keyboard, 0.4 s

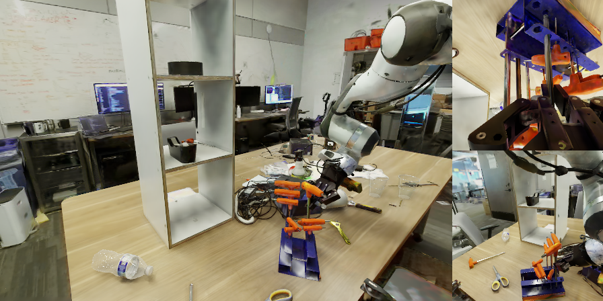R 300 418 698, -64 70 -31, 41 -3 -91, 9. Camera 587, 0 29 96, 100 1 0

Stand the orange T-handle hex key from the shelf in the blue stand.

> x9
